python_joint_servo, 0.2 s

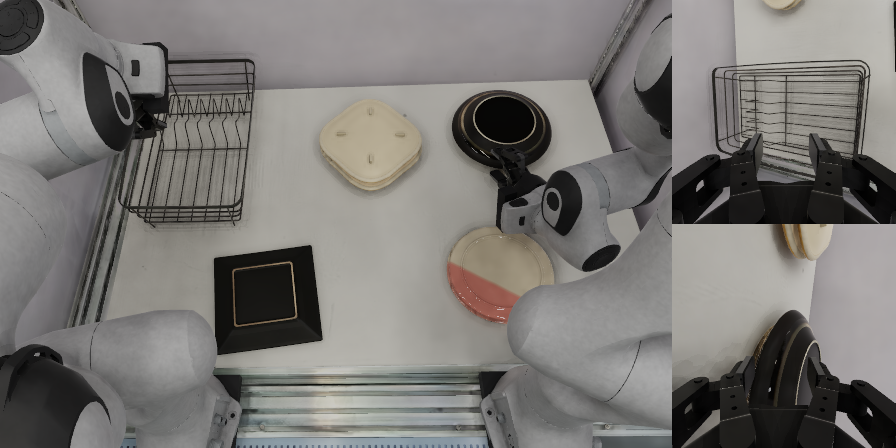R joints -26 23 12 -153 147 119 44, 491 -311 56, 87 29 -39, 37 11 92, 48. L joints 12 -40 -8 -160 -18 144 63, 423 323 336, 44 -7 -89, -90 -1 -44, 42. Camera -154 5 973, 48 3 -87, -1 -100 -4
right.servo_j([-0.456, 0.407, 0.212, -2.665, 2.564, 2.081, 0.769])
right.gripper.move(0.048)
left.servo_j([0.201, -0.700, -0.131, -2.785, -0.321, 2.522, 1.091])
left.gripper.move(0.042)

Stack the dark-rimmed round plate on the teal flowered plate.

right.servo_j([-0.461, 0.287, 0.226, -2.720, 2.553, 2.123, 0.822])
